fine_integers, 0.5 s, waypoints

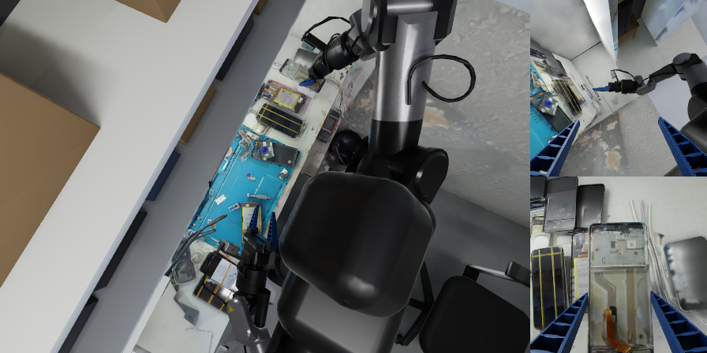R 272 -531 92, 46 11 -88, -6 -99 -16, 76. L 186 -13 206, 30 -94 17, -50 0 86, 97. Camera 180 -3 940, 7 -14 -99, -89 -45 0
27165,-53068,9213,-29161,1501,-7086,7607,18637,-1277,20628,14223,-1397,6696,9694

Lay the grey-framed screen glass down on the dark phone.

27605,-56418,8454,-30007,1623,-6967,6496,18633,-1291,20643,14205,-1406,6711,9836
